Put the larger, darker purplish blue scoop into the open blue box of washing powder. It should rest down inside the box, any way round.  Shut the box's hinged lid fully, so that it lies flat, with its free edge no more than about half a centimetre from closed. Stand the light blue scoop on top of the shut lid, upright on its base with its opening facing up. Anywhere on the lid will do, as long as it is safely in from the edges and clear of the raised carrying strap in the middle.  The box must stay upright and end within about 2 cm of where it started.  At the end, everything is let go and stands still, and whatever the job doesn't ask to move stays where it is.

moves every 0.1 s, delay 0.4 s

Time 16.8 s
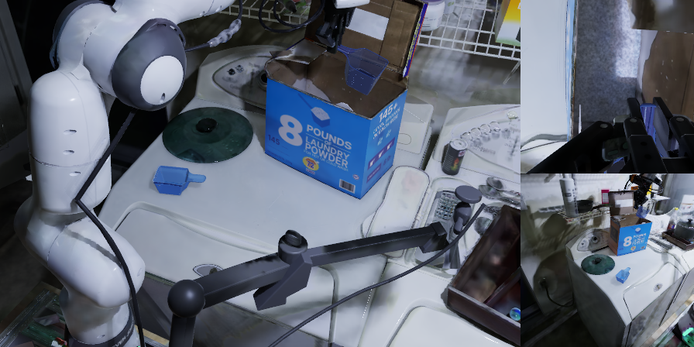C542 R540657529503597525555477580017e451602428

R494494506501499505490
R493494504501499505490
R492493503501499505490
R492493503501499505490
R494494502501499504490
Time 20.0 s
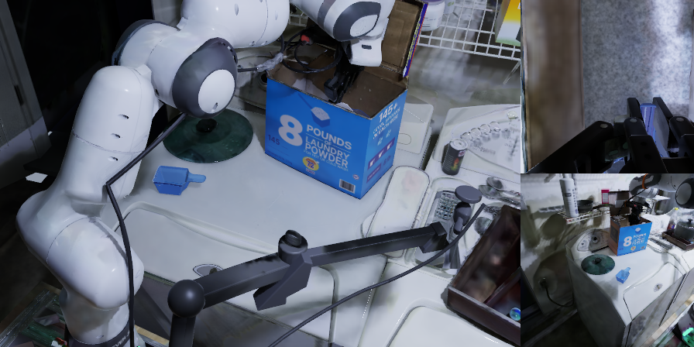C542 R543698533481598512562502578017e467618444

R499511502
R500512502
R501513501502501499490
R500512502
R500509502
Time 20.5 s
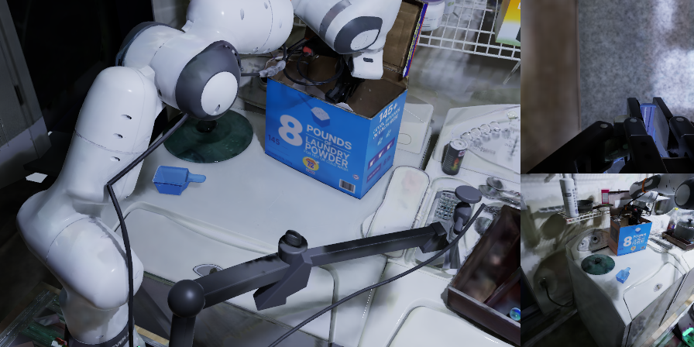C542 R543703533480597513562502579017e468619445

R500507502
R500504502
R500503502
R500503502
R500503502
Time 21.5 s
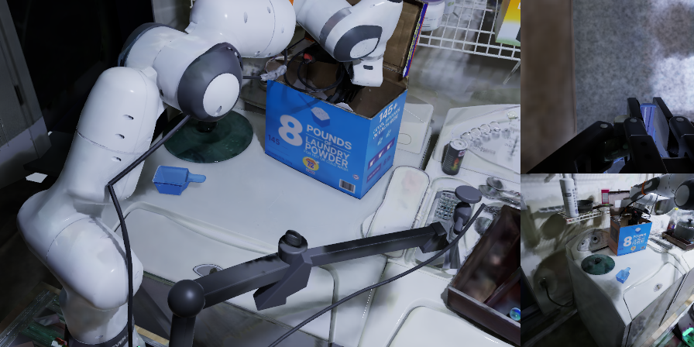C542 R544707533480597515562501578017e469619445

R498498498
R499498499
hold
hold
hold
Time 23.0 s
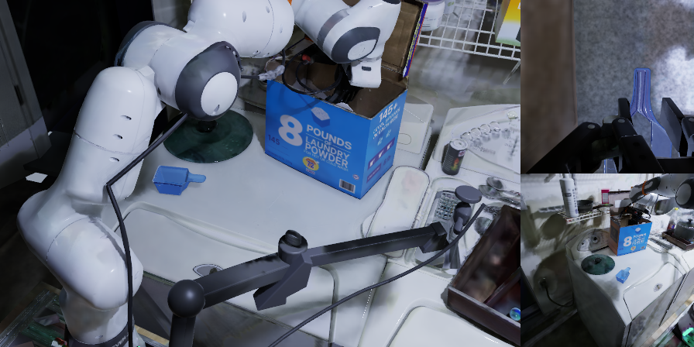C542 R544707533480597516563500578032e468618444

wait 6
R500476501
R500452501
R499428500
R497414497
R497410496498498499500
R498412496497495497500
R500426497496490492500
R502439498496485488500
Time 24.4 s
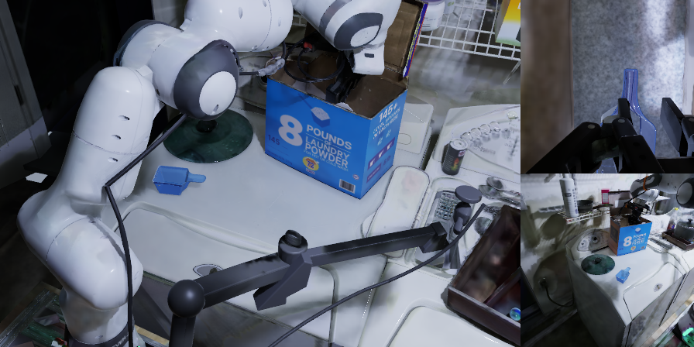C542 R544696534481597517561498579032e467617443

R502453500495481485500
R501461500495479484500
R500467500495478484500
R500469499495478484500
R501469498496478483500
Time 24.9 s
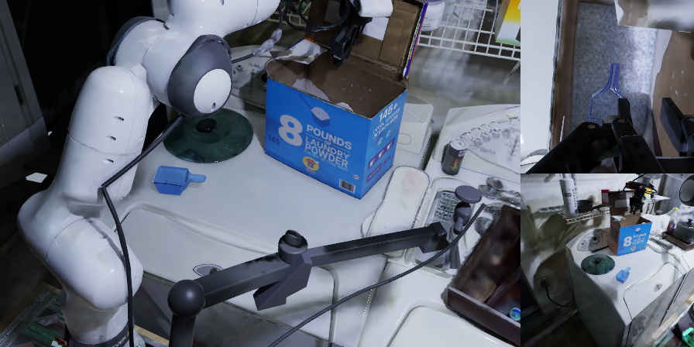C542 R545666535488598517551491585032e466615442

R502469499497478482500
R502470499497478482500
R500471498497478482500
R500473498497478482500
R500473497497478482500
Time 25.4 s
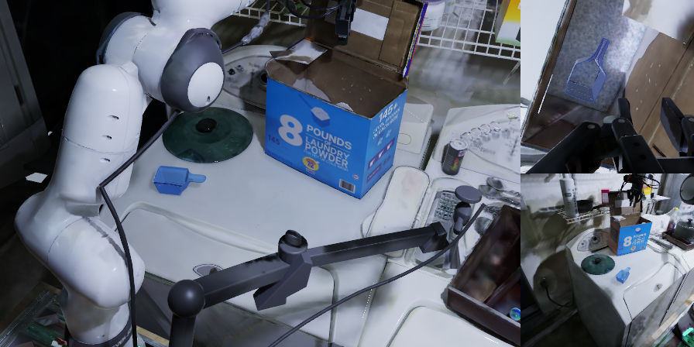C542 R546655537504599514523486596032e462613442

R500474497497478483500
R500474497498478483500
R502474499498478483500
R503475500498478483500
R504475503498477483500
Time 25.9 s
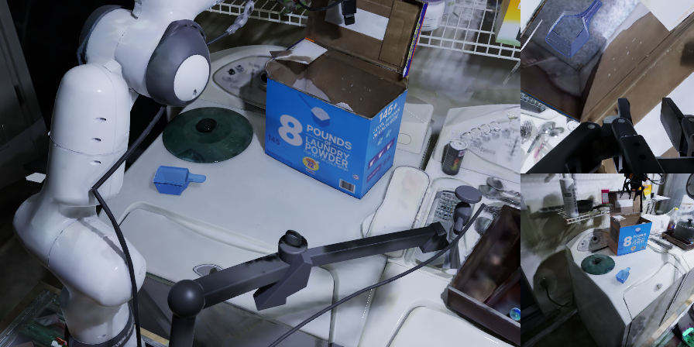C542 R547644539522596517491484598032e457609438

R506476505498477483500
R510477509498477483500
R513478513498477483500
R520482520499479486500
R526486526500480488500
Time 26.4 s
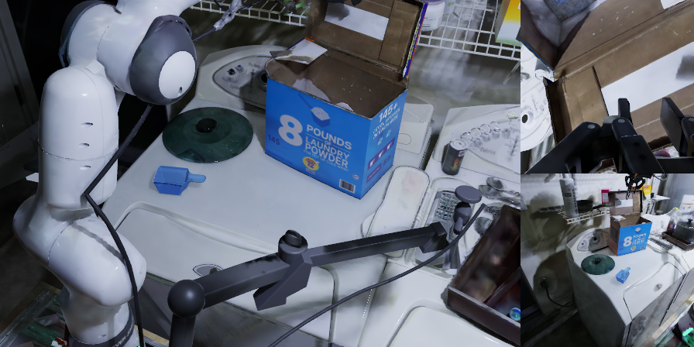C542 R549634542535590527460489591032e452605434

R528490528500483491500
R532494535501486494500
R535497541502487496500
R538498546503487497500
R531499537502491498500
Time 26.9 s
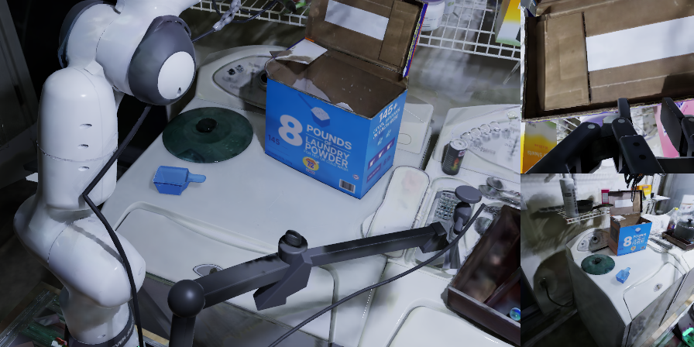C542 R554627549542583537435498576032e453605434

R525513529501493499500
R518526523501494499500
R508533515500495500500
R503535509501497499500
R491522495500498500500
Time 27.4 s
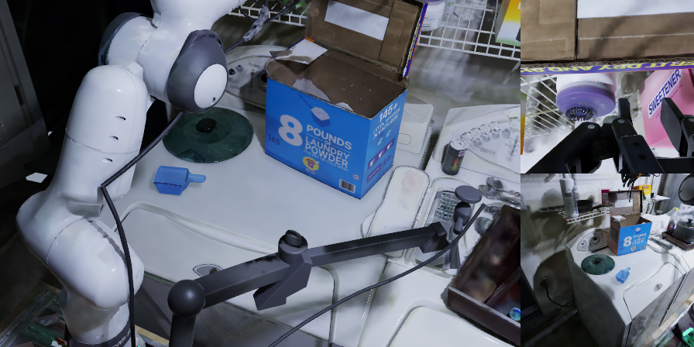C542 R564627561541579545425501566032e463615444

R480509482
R471495471498499502500
R465487463498499502500
R461488458496499504500
R458495454494499506500
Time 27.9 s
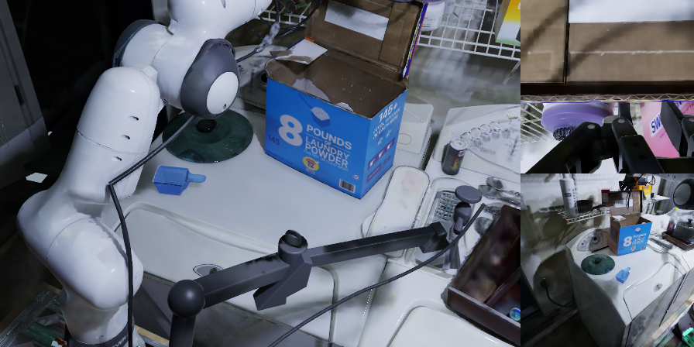C542 R568639566540579547423501563032e466619446

R462501457493499506500
R461509456491499508500
R460514455491499508500
R460517454490499509500
R461522454490499509500
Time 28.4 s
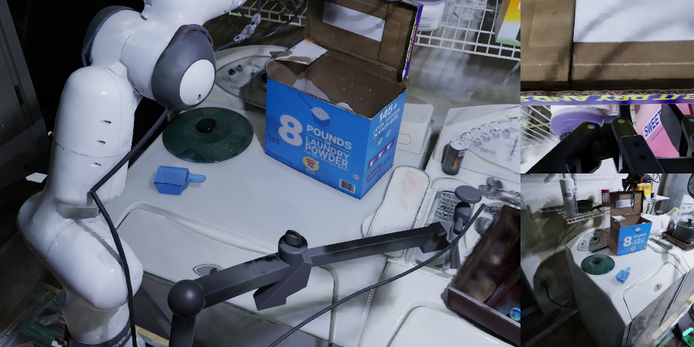C542 R560635556538580546422501563032e458609437

R462526454490500509500
R464528456491500508500
R466532458491500508500
R468536460491500508500
R471537462491500508500
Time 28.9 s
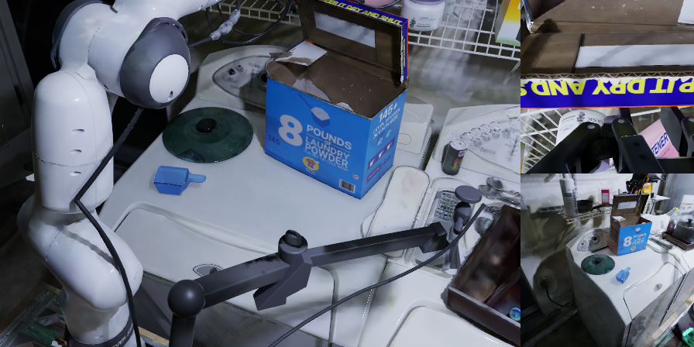C542 R549639543532587538422501563032e450602429

R474540466491500508500
R478541469491500508500
R481539473492500508500
R486527479494500506500
R490522483495500505500
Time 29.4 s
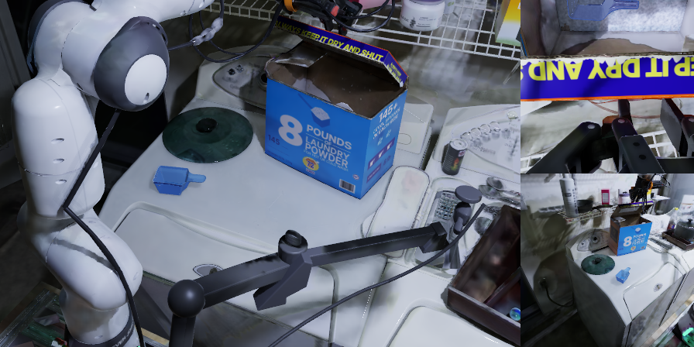C542 R540652532525593529422501563032e445599423

R492518486496500504500
R493518487496500504500
R495517488496500504500
R496514490496500503500
R498511492497500503500
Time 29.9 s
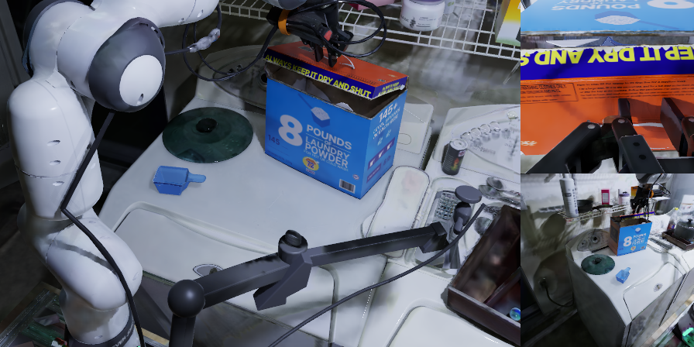C542 R536665526519596522422501563032e444598421

R499510493497500503500
R500510494497500503500
R501511495497500503500
R501511495497500503500
R501508495498500502500
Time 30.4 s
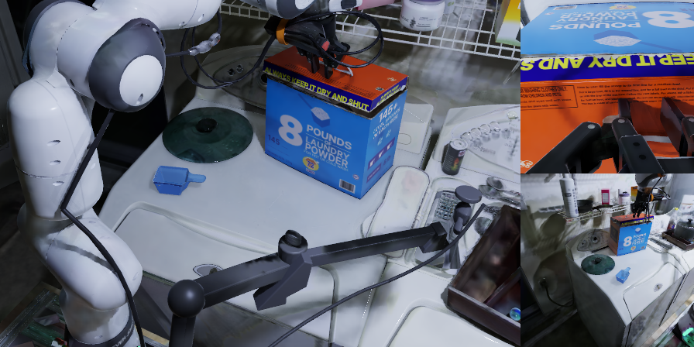C542 R534670524516597519422501562032e444598421

R501505495
R501502496
R501502496
R501502496
R501502496
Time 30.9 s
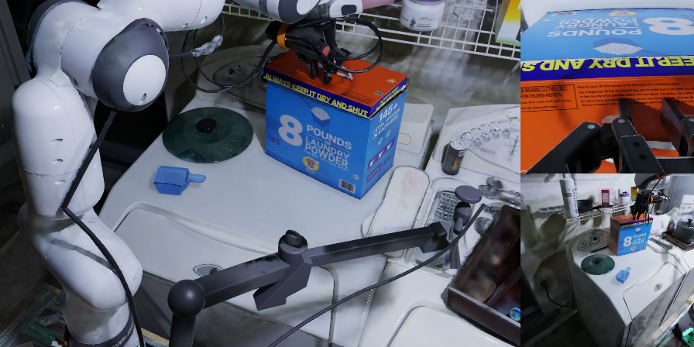C542 R534673524515597517422501562032e445599422

R501502496
R500502496
R499502497
R499502499
R498502499
R498502500
R498502501
R499502501
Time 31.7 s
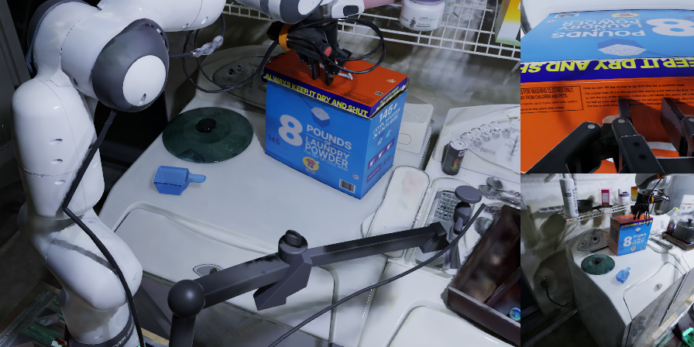C542 R534673523514598517422501562032e445599422

R499502501
R499502501
R499502501
R499502501
R485489495500504500540
R471477489500509500540
R458480488500515499540
R452484488501519497540
R452489488502519495535
